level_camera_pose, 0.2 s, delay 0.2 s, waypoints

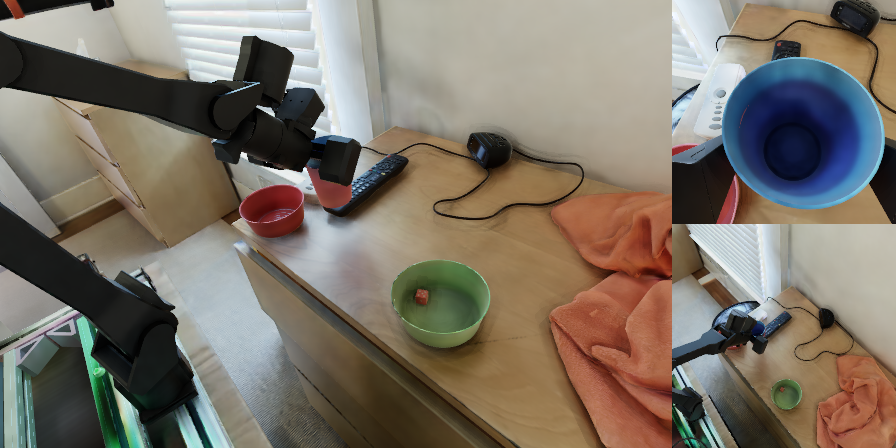R -67 306 548, 42 70 58, 81 -1 -58, 72. Camera 430, -10 61 79, 99 17 0
R483577387542570558581499442072

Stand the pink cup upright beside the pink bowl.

R474586371540569561584500445066
